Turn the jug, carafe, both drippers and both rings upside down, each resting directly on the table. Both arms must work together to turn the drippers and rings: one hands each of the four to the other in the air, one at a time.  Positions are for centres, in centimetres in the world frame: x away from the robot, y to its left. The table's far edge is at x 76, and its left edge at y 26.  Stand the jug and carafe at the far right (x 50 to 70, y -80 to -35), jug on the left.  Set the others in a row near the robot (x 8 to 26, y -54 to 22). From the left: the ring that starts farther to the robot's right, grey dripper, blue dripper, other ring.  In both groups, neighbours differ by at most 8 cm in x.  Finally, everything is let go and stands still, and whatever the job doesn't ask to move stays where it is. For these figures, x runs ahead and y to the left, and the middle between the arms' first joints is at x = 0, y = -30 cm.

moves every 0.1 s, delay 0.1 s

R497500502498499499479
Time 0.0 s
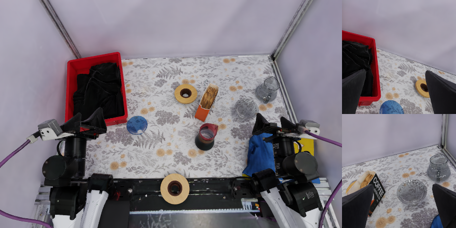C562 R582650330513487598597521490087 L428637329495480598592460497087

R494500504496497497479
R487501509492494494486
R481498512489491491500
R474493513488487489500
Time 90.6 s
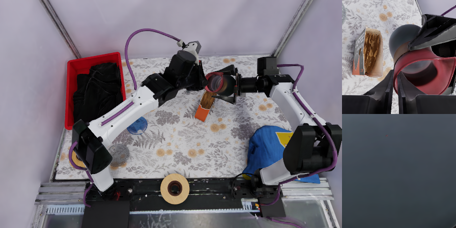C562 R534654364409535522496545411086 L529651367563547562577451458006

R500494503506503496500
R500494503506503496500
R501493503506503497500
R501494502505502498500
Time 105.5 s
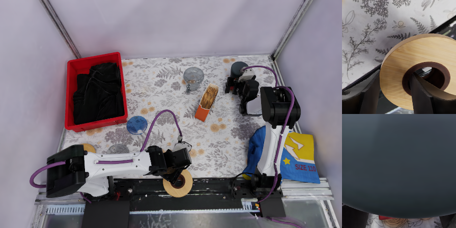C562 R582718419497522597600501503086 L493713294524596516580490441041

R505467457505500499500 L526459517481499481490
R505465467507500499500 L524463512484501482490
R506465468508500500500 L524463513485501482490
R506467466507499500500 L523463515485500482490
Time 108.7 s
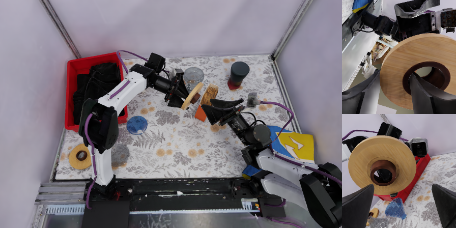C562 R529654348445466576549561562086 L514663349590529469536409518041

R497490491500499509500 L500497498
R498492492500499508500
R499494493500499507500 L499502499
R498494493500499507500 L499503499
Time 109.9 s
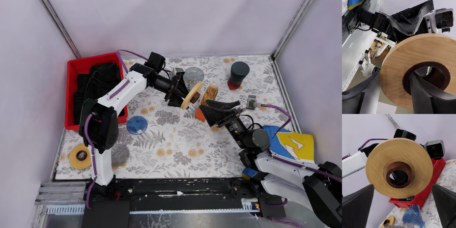C562 R526649344448460575539567563086 L514661348591527468534408518041

R501502498
hold
hold
hold
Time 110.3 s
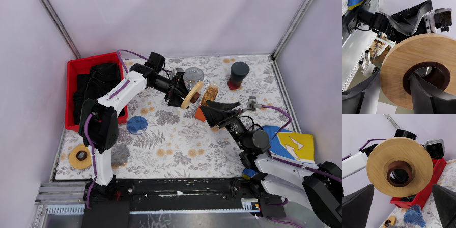C562 R527649344448459575538567563086 L514661348591527468534408518041

hold
hold
R494500502500500500484
R488498505500501500484
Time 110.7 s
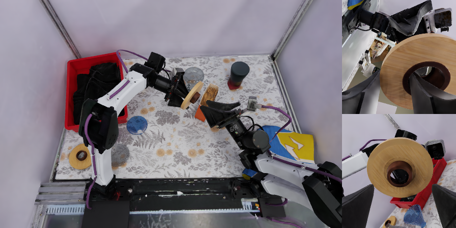C562 R527649344448459575538567563086 L514661348591527468534408518041

R485497508500501500488
R486492511
R490484512504503501500
R492482511505503502500
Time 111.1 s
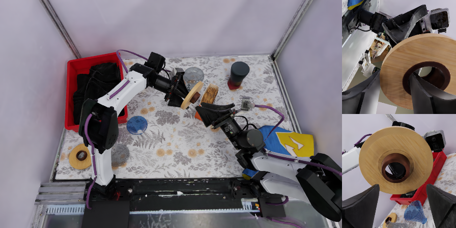C562 R522652345447463576538570561070 L514661349591527468534408518041

R492484509505503501500
R492486509504502500500
R492485508504502500500
R493485509504502500500
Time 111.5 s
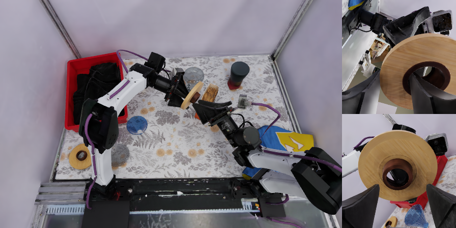C562 R520651347448462576538570561070 L514662349591528468535408518041

R494488507504502500500
R496491506503502499500
R497490504504501500500
R498488503504501500500
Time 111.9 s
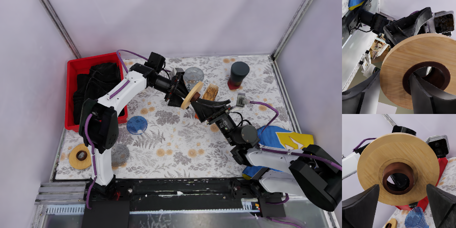C562 R519651348449462577538570560070 L514662349591528468535408518041

R498489503504501500500
R498489503504501500500
R498491503503501500500
R499495502
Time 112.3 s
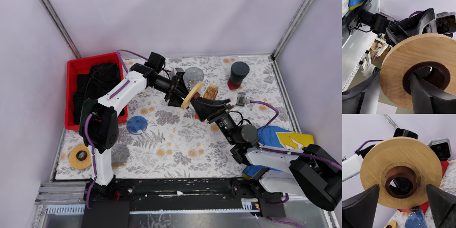C562 R519649348449460576538569562070 L514662349591528468535408518041

hold
hold
hold
R499500500500500500460
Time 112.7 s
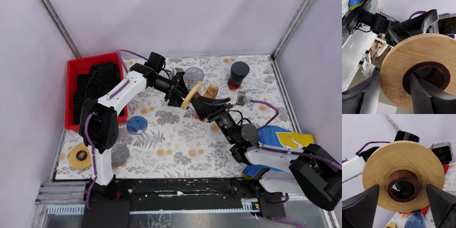C562 R518648349449459576539568563070 L514662349591528468535408518041

R499500500500500500460
R500500500500500500460
R500500500500500500460
R500500500500500500460
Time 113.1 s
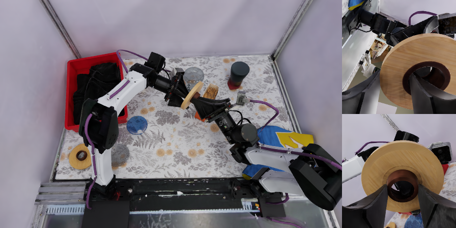C562 R518648349450459576539568562044 L514662349591528468534408518041

R500500500500500500460
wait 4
L500500500500500500528
L500500500500500500528
L500500500500500500526
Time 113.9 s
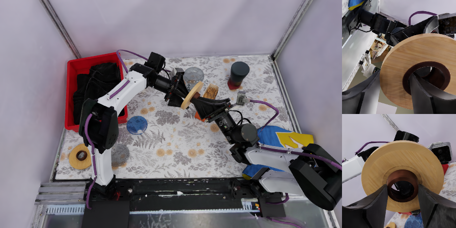C562 R518648349450459576539568562044 L514661349591528468534408518053

hold
L498500502
L496500504
L490499508
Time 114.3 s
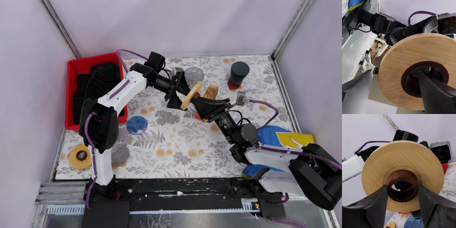C562 R518648349449459576539568562044 L514661349591528468534408518068

L484500512
R501500497500500498490 L479501512499500502500
R503502494500501497490 L477502509499501503500
R506507488500502492490 L479507500501502508500
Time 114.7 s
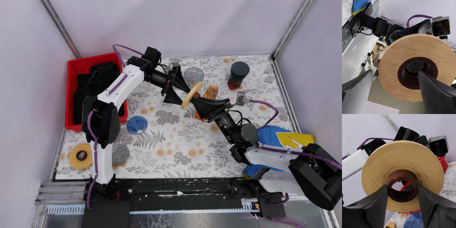C562 R518648349449460576540568562044 L510660355591529471534407516068

R510511482501503489490 L482513492504503512500
R513525479499504483490 L484521485507503518500
R513540481496505478490 L484527483509502523500
R510554486492505474490 L484528484511502525500
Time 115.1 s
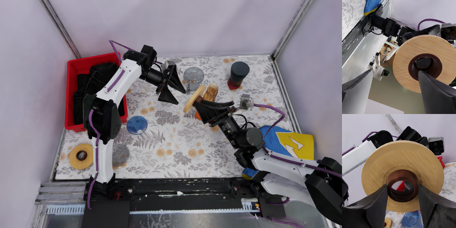C562 R520647343448460575545562564044 L505663356588538471543410511068

R508564490489505471490 L483526482514502526500
R507571493486504470490 L480523481515502527500
R506575495483503469490 L479521480516502527500
R507575495481503469490 L478520482516502527500
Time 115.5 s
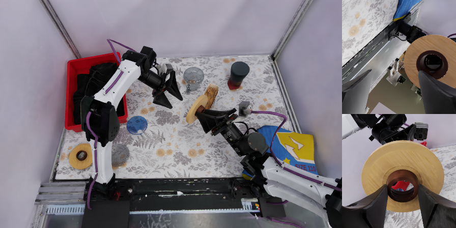C562 R522657339443476579560554559044 L500670355577560478562421501068

R507574495480502469490 L476522485516501527500
R507568494480501471490 L474523488515500528500
R508560494480501473490 L472523490516500528500
R508549494480501475490 L472522492516500528500
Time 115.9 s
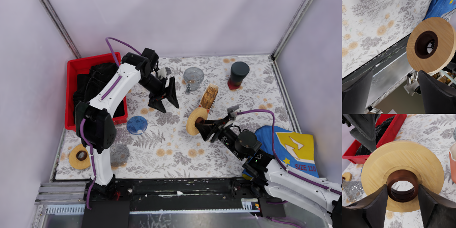C562 R523677337441507581574545550044 L495675351560579486579439492068

R508544493480501476490 L471522493516499528500
R510543492479502477490 L471521495516499528500
R513543490478502477490 L470521496516498528500
R515541489477503478490 L471520497515498528500
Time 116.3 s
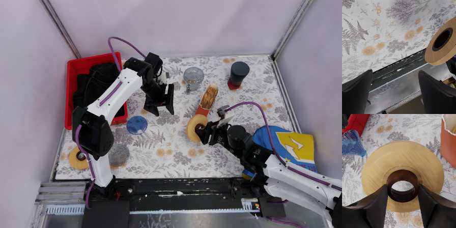C562 R524689336446535576583537542044 L488681349539592497591461484068

R516537487477503478490 L470520497515497529500
R518534485477504479490 L471518497516497529500
R520532483477504479490 L470517497516497529500
R523529480477505479490 L471515497517497528500
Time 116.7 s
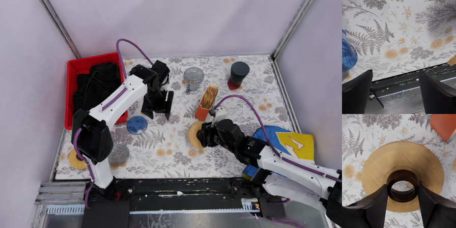C562 R526698334455557568589527536044 L483686348518598506597483480068

R525527478477506479490 L471513499518497528500
R527524477478506478490 L472512499518498528500
R527521477479506479490 L474509500518498526500
R525517479483505483490 L477505501516498521500
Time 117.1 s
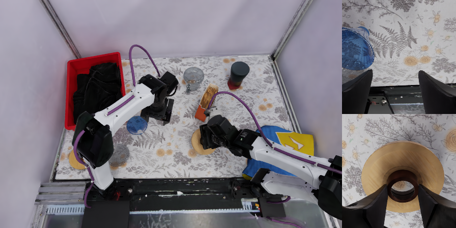C562 R531706329471579554594515529044 L478692346492598519597512479067

R524514481486505485490 L479502501515498518500
R522513483489505487490 L481500502514498516500
R519511486490505488490 L483499500513499515500
R517511487491505489490 L485499499511499513500
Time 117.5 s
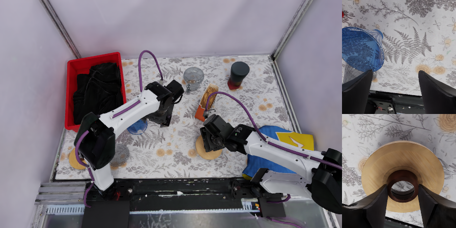C562 R534709325481587545596507527044 L475694346479594528594527480067

R515508489493504491490 L485498499510499512500
R513508491494504493490 L485498499509499511500
R512509492495504494490 L486498499509500511500
R512510493495504494490 L487499498508500510500
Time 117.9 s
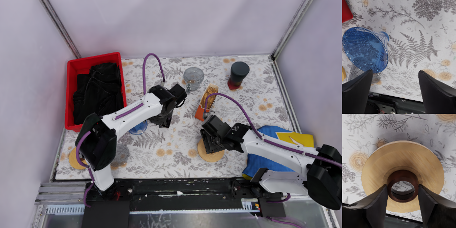C562 R537711323487591540597503526044 L474694346472590534592536481067

R511508494496504495490 L488499498507500509500
R510506494497504495490 L488498498506499507500
R510505494497504496490 L488498498505499506500
R510505495497504496490 L489498498505499506500
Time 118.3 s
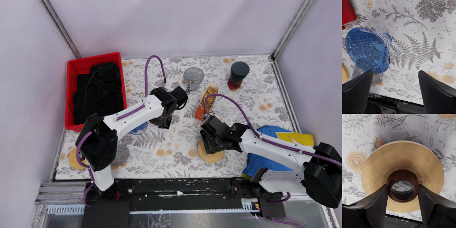C562 R537713323488592538597502526044 L473695346469588536590539482067

R510505495497503496490 L489497498504499506500
R510504495497503496490 L491496498504499505500
R509504495498503496490 L494495499504500503500
R508503496498503497490 L495496499502500502500
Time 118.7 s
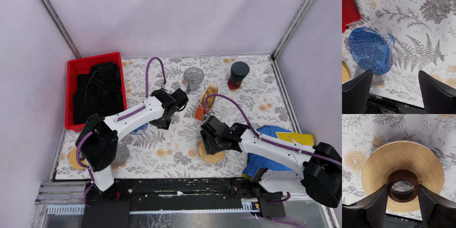C562 R538713322490592537597501525044 L472695346466586539589542484067

R506502498499502498490 L497497499
R504502498
R502501499
hold
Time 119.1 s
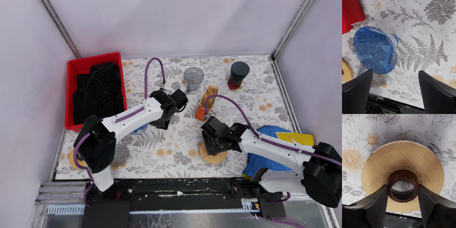C562 R539713321492593537597499523044 L471694346465584541589544485067

hold
hold
hold
hold
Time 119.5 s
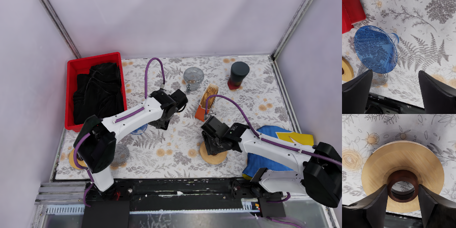C562 R539713321493593537597499522044 L471694346465584540588544484067

R500506500 L497511502500500500473
R500510499 L493519503500500500473
R500511499 L493520503500500500481
R499511501 L492520504
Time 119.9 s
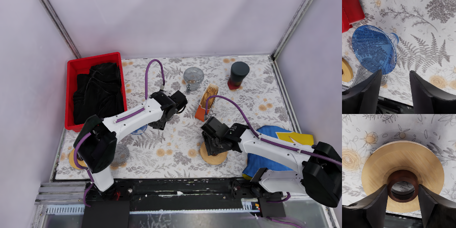C562 R540715321494593536597498522044 L470697345464584540588545484041

R497508503502500501490 L493518508
R496507503503500502490 L492518508
R496507503503500502490 L493515508
R496506502503500502490 L496512508
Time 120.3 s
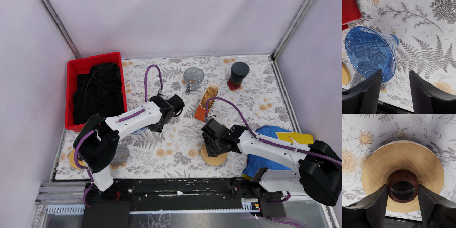C562 R541717320494593536597497522044 L467702345463584539588545484041

R495505503 L496511507
R494504502 L496509506
R494504502 L495509506
R495505501 L495509506
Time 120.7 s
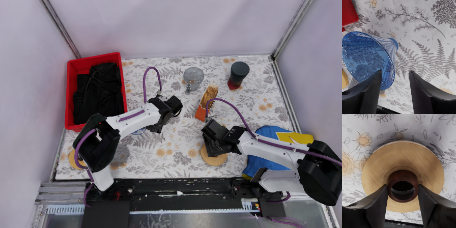C562 R541718321494593537598498521044 L466705346464584540588545484041

R496505501 L495509505
R496504501 L497506504
R496503501 L498504504
R496502501 L498503504
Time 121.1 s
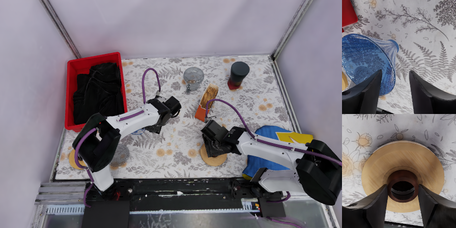C562 R541719321494593537598498521044 L465707346464584540588545484041

R496502501 L498502503
R496502500 L497502503
R496501500 L497502502
R497501500 L498502502
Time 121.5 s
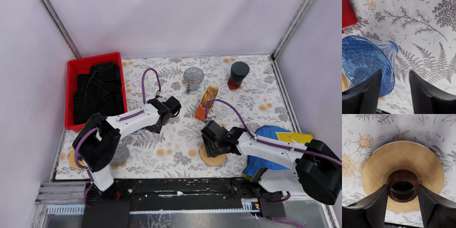C562 R540720321493592538598498522044 L465707346464584540588545484041

hold
hold
hold
hold
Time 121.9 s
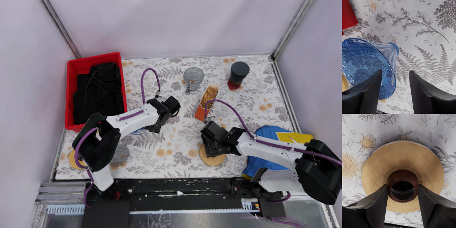C562 R539720321493592538597499522044 L465708347464584540588545484041

hold
R500500500500500499526 L500500499500500500460
R501500500500500499526 L500500499500500500460
R500500500500500500525 L500500499500500500474
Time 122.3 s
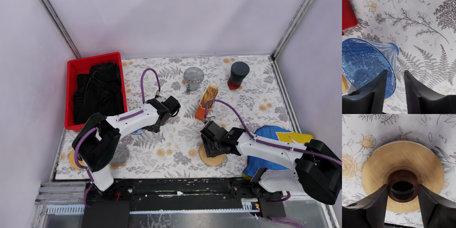C562 R539720321493592538597498522055 L465708347465584541588545484016

hold
R500494500
R500490500
R498476501498500503500 L500496500
R494461503497500505500 L500492500
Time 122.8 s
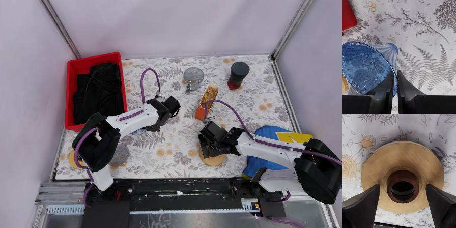C562 R540720321494592538597498522069 L465708347465584541588545484005

R492461505497499506500 L501492500
R490457505495498510500 L503487500502500497496
R493460502491497512500 L505483500503500495496
R493458501490496513500 L507480500504500494496
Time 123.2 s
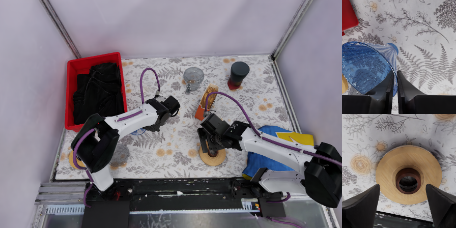C562 R536711324489591539598503521069 L465707347465584541588544484005

R489451503491495517500 L510482500506500491496
R487449502492493519500 L513486499507500488496
R488449501492493519500 L515489498508499486496
R488448501493492520500 L518492498509500484496
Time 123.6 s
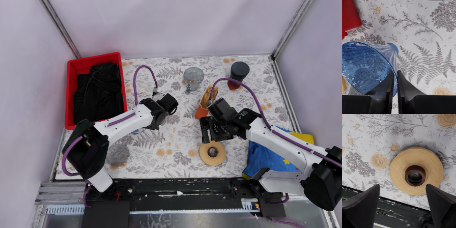C562 R534698328476591532596519518069 L466701347472584546592538487005

R487447500493491521500 L521492500510500482496
R487449500493491520500 L523493500510500482496
R486449501493491521500 L526491501511501481496
R484450502493490521500 L527490502511501480496
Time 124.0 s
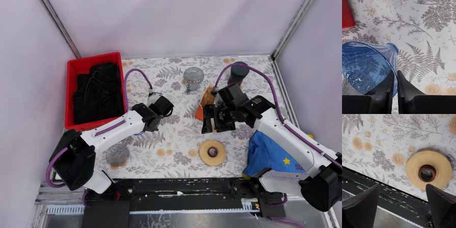C562 R531683332460587529591536519069 L467699345483583553596526490005

R485454502493490521500 L527490502511501480496
R485452504493490522500 L527488502511501479496
R485451506493490523500 L528486502512502478496
R486452506493491522500 L528486502511502479496
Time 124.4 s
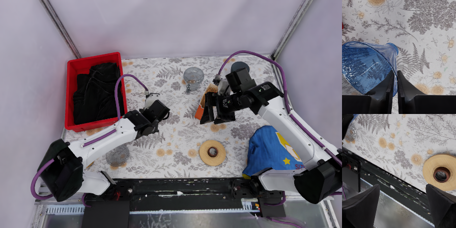C562 R528671336445580524583551520069 L471697344496580561599511492005

R486452508493490523500 L530484503512503478496
R487450508493490524500 L532482504512503477496
R489454507494491523500 L530483504511503479496
R491453509495491524500 L533479504512503477496
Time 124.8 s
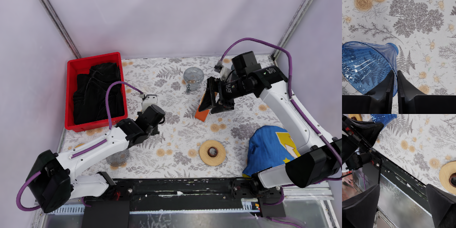C562 R525660343431571518573566519069 L474694343509573568599496491005

R492451510495491526500 L536476505513503475496
R493457507496492523500 L533479505511503478496
R495463504497492520500 L535474506512504476496
R496468499497492517500 L537470506514504473496
